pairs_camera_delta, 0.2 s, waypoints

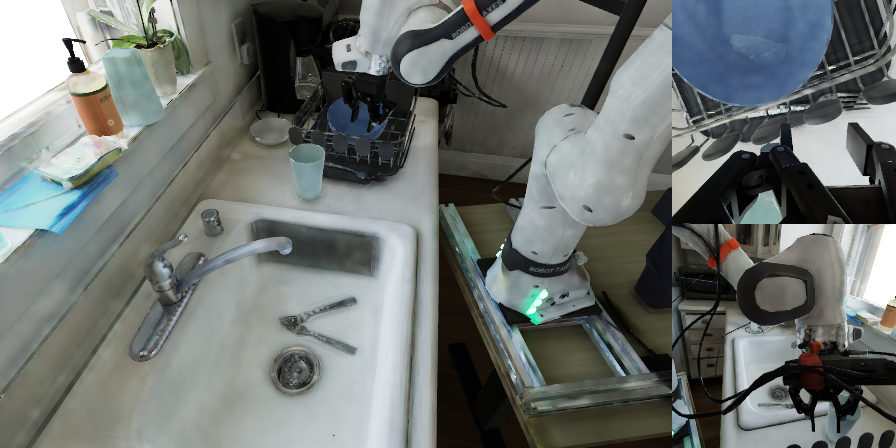R 65 -248 952, -9 50 86, 79 56 -25, 45. Camera 660, 0 -73 -69

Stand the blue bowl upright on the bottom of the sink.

position x=+49 y=-34 z=+19 rotation rx=+5.0 ry=-5.9 rz=-6.0 grip=-1
